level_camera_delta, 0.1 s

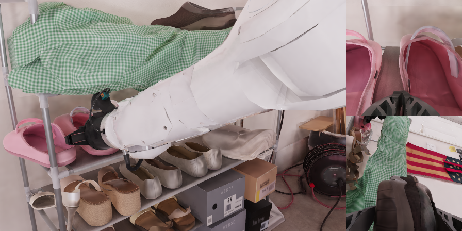R 495 112 751, -97 -22 5, 20 -95 -24, 53. L -209 244 634, -65 32 69, 73 0 68, 5. Camera 295, 0 29 96, 100 -1 0

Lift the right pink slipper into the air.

R482448515506501513459 L510494488500500500495
